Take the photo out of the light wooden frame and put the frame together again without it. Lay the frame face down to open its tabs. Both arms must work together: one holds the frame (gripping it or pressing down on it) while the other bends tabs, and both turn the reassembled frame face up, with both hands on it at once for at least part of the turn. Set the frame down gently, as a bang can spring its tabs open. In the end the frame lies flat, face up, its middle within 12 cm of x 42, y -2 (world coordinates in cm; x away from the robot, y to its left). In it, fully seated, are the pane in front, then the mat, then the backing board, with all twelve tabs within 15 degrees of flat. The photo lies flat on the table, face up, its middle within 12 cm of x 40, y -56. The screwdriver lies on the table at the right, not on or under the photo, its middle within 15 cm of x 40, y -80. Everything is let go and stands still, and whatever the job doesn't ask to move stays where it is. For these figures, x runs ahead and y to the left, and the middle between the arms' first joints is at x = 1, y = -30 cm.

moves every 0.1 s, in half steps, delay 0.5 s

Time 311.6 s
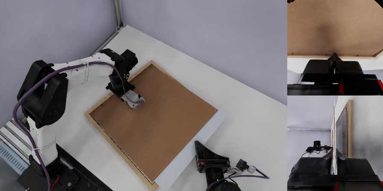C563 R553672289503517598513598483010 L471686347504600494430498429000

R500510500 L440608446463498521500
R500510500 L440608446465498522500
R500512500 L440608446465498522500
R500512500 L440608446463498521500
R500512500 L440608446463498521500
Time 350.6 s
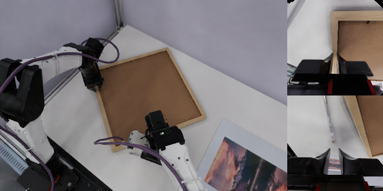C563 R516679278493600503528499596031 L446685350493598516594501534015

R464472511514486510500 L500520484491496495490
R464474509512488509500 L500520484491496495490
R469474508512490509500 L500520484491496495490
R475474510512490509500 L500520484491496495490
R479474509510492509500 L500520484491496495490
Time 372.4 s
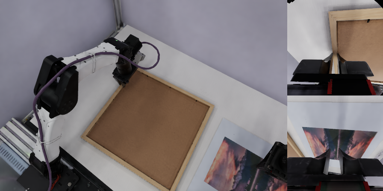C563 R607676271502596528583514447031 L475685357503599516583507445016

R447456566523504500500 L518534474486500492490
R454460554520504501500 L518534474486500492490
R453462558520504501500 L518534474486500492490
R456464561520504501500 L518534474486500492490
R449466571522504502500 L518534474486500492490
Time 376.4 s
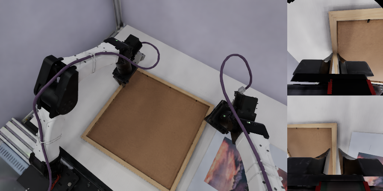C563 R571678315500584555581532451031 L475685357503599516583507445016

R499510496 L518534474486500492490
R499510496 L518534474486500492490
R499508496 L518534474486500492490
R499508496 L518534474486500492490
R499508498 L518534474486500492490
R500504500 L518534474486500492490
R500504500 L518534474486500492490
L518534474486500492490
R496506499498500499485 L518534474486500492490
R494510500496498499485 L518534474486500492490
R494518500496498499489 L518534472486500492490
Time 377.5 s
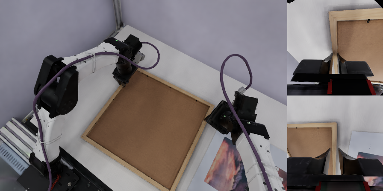C563 R570679314500584554581532451031 L475685357503599516583507445016

R498522499 L518534474486500492490
R498524499 L518534474486500492490
R496530499494498498500 L518534472484500491490
R498536499494498500500 L518534474486500492490
R496536499494498500500 L518534474486500492490
R496542499492498500500 L518534474486500492490
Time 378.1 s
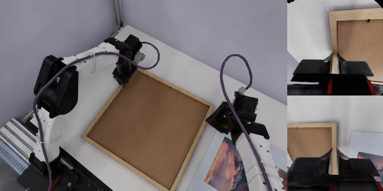C563 R571679314500584554581532451016 L475685357503599516583507445016

R496544499492498500500 L518534474486500492490
R496542499492498500500 L518534472486500492490
R498536501494498498500 L518534474486500492490
R498530501 L518534474484500491490
R498528501 L518534474486500492490
R498528501 L518534474486500492490
R496528501 L518534474486500492490
R496528501 L518534474486500492490
R496520501 L518534474486500492490
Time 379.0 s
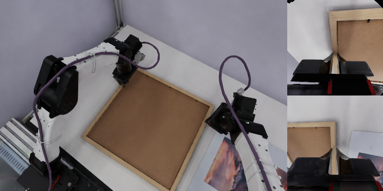C563 R571681314500585553581532450016 L475685357503599516583507445016

R496510501 L518534474486500492490
R496510499 L518534474486500492490
R497510497 L518534474486500492490
R499510496 L518534474486500492490
R499510496 L518534474486500492490
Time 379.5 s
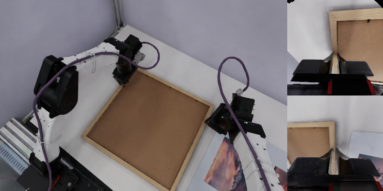C563 R571683314500585553581531450016 L475685357503599516583507445016

R489534478487498503500 L518534474484500491490
R481558462476498504500 L518534474486500492490
R476572450472498505500 L518534474486500492490
R452564462476494510500 L518534474486500492490
R430558475481488518500 L518534474486500492490
R414552481484486521500 L518534474486500492490
R405548484485484523500 L518534474486500492490
R394546487488482528500 L518534474486500492490
R384542491491478533500 L518534474486500492490
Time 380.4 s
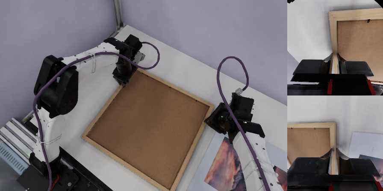C563 R570683315500585553581531450016 L475685357503599516583507445016

R387544488491480533500 L518534474486500492490
R394544486489480532500 L518534472484502491490
R422552474482488520500 L520534472484502491490
R450562463473494509500 L520534472484502491490
R452562464473494507500 L520534472484500491490
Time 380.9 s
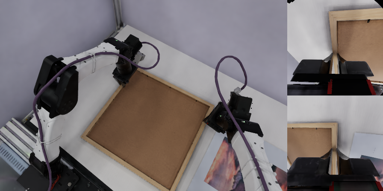C563 R569683316500584554582531451017 L475685357502599517583507445016

R461564460464494494500 L520534472484500491490
R470562457460496481500 L520534472486502492490
R483562450454498471500 L520534472486502492490
R494566445449498465500 L518534472484502491490
R501568442451498468500 L518534472486502492490
R506570441452500470500 L518534472484502491490
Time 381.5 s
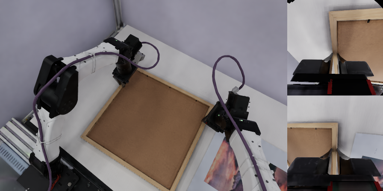C563 R569684316502586552582528450018 L475685357502599517583507445016

R510566455460500481500 L518534472484502491490
R517562469464502486500 L520534472486502492490
R523552484473502493500 L520534472486502492490
R528538497481502495500 L518534472486502492490
R514516495496502499515 L518534472484502491490
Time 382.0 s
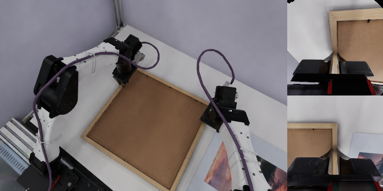C563 R569683317521589540586503449017 L475685357502599517583507445016

R498494491508502502515 L520534472484502491490
R487482478507502504511 L520534472486502492490
R478468475507502506500 L518534474486502492490
R470452473500502508500 L518534472484502491490
R465438470498502508500 L520534472484502491490
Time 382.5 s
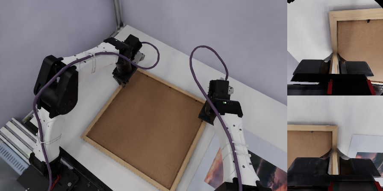C563 R570684319525590534586495450020 L475685358502599517584507445016

R468440473500502508500 L520534472486502492490
R476440475500502508500 L520534472484502491490
R486440482504504507500 L518534472484502491490
R494440484504504507500 L520534472486502492490
R496440484507506506500 L520534472486502492490
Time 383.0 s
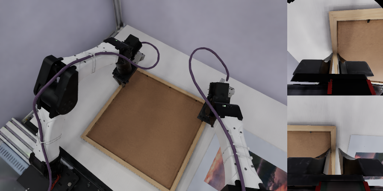C563 R569683317527589537586494449031 L475685358502599517584507445016

R496440484507504506500 L518534472486502492490
R499442489507504504500 L518534472484502491490
R502448501510504503500 L518534472484502491490
R505466505508504502500 L520534472484502491490
R505488505 L520534472484502491490
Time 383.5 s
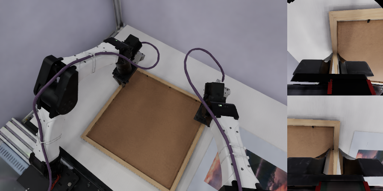C563 R566683316526590534587494451031 L475685358502599517584507445016

R503502503 L518534472486502492490
R503502505 L520534472486502492490
R503502505 L518534472484502491490
R503502505 L518534472484502491490
R503502505 L518534472484502491490
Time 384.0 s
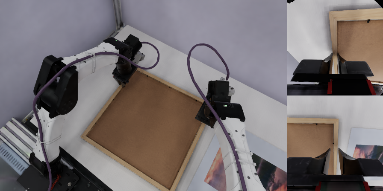C563 R565676314524590537586498449031 L475685358502599517584507445016

R503502505 L518534472484502491490
R503502505 L520534472484502491490
R503502505 L520534472486502492490
R501504502 L520534472486502492490
R502506501 L518534472484502491490
R502510499 L518534472484502491490
R502510499 L520534472484502491490
R501510498 L520534472486502492490
R501510498 L520534472486502492490
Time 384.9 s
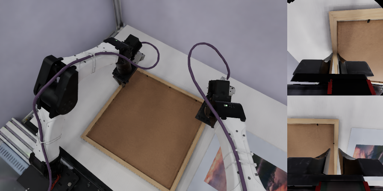C563 R565675315524589538586498449031 L475685358502599517584507445016

R501508498 L518534472484502491490
R492492475492498512500 L518534472484502491490
R482474453488496528500 L518534472484502491490
R471480432485494541500 L518534472484502491490
R466480418482492549500 L520534472484502491490
R459482414484492552500 L520534472486502492490
R452480416486492550500 L520534472486502492490
R453478435491492541500 L518534472484502491490
R457484447495490534500 L520534472484502491490
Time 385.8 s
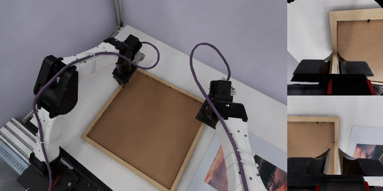C563 R564676311516593534586503449031 L475685358502599517584507445016

R464488459497492526500 L518534472484502491490
R469490461498492522500 L520534472486502492490
R477488471502492517500 L520534472484502491490
R481482478505492514500 L518534472484502491490
R484480483507494512500 L518534472484502491490
